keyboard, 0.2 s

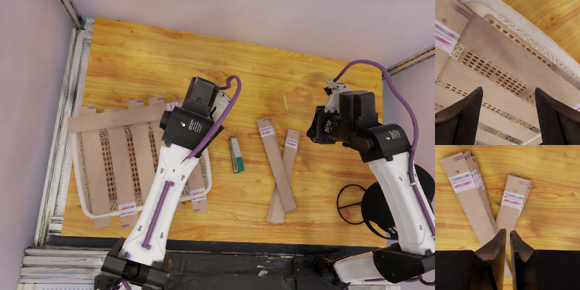R 417 669 139, 0 92 39, 100 -1 3, 4. L 43 659 109, 17 97 20, 75 1 -66, 57. Camera 827, 19 97 14, 98 -19 0

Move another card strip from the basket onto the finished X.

L> a20 w5 e3
